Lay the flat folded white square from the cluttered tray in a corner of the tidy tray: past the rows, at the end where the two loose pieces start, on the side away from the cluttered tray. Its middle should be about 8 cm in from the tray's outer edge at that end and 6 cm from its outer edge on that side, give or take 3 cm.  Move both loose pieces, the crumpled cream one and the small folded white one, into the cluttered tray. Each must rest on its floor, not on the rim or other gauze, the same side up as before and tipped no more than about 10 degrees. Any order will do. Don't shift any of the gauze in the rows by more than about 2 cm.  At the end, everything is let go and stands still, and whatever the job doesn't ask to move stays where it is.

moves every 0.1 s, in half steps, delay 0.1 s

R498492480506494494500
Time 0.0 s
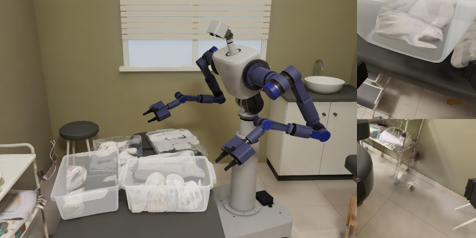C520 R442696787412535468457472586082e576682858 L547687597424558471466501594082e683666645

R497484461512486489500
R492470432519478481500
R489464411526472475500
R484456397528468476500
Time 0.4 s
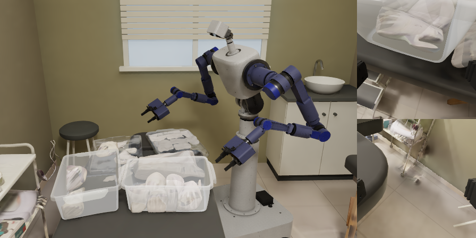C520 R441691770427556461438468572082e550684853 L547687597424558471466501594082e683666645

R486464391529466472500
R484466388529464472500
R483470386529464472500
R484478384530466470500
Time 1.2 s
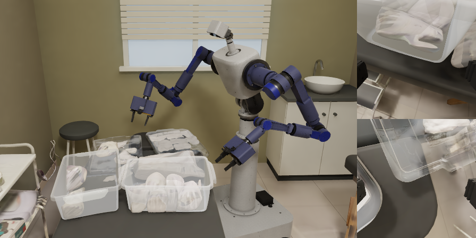C520 R435685724479593469403485520082e491666806 L547687597424558472466501594082e683666645

R486504389530466470500
R485510393523472476500
R488520396517480483500
R490536407510490491500
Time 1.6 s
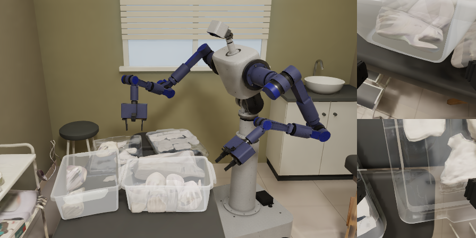C520 R433688700502599485400502497082e482644779 L547687597424558472466501594082e683666645

R489544418
R492538438
R496536464
R496518482
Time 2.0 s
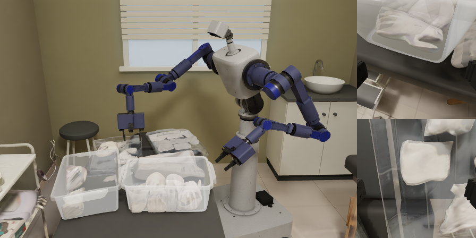C520 R431696686503599486400502496082e483631765 L547687597424558472466501594082e683666645

R498506499
R496502505
R496504505
R496502505
R496502505
R499502504
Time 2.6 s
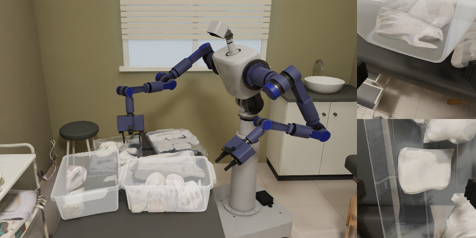C520 R431697685503599486400502496082e484629763 L547687597424558472466501594082e683666645

hold
hold
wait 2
R495516496
R493532491500496500500
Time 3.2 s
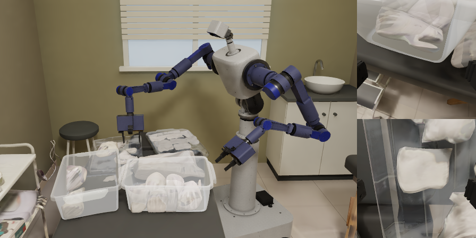C520 R430700685503599486400502496082e484625761 L547687597424558472466501594082e683666645

R491538490
R491542490500498500500
R496532494
R499522496
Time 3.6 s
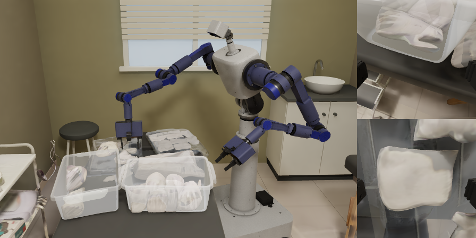C520 R428706684502599486400502494082e484619758 L547687597424558472466501594082e683666645

R499512497
R501504498
hold
hold
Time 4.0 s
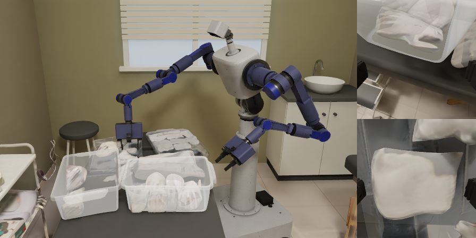C520 R429708684503599486400502494082e485617756 L547687597424558472466501594082e683666645

hold
hold
hold
hold
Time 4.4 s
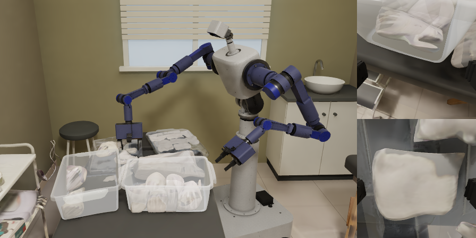C520 R429708684503599486400502494082e485617756 L547687597424558472466501594082e683666645

R500504500
R500506500
R501508498
R501508498
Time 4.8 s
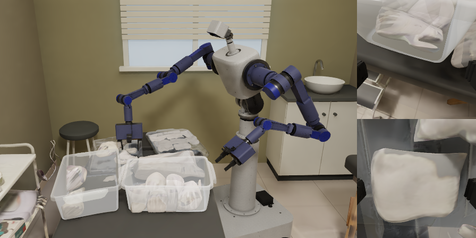C520 R429709683502599486400502494082e485618755 L547687597424558472466501594082e683666645

R500500500
R500500500
hold
R499500502
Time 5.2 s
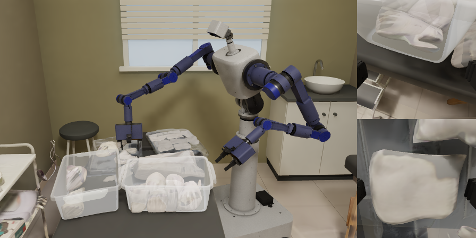C520 R428709683502599486400501494082e486618755 L547687597424558472466501594082e683666645

hold
R500500500500500500481
R500500500500500500481
R499500502500500500490
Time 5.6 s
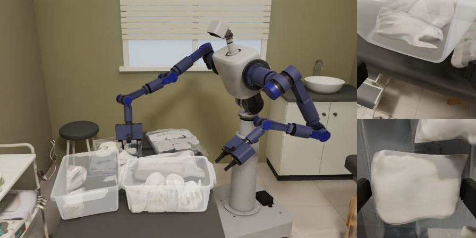C520 R429709683503599486400502494070e486618755 L547687597424558472466501594082e683666645

R500500500500500500493
R500500500500500500494
R500500500500500500494
R500500500500500500504
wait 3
R500478500500498500500
R502454501500496500500
R515426501499474502500
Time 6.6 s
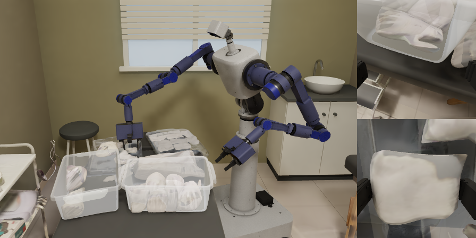C520 R428703683502599486400501492069e487621755 L547687597424558472466501594082e683666645

R528410499499452504500
R572440500499446502500
R608470500498444499500
R621492500498442499500
